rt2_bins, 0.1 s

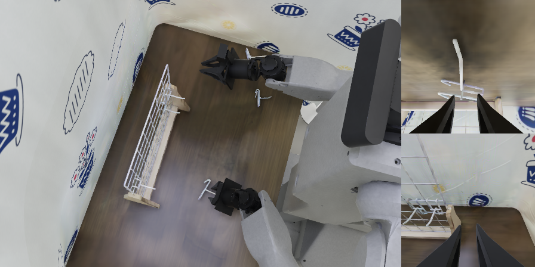R 444 -223 271, 93 6 -38, 4 -100 -4, 20. L 321 103 46, 57 -4 -82, 7 100 0, 29. Camera 311 264 1431, 7 -24 -97, -96 -28 0

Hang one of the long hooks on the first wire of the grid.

0 128 128 128 128 128 128 199 129 128 126 128 130 128 170
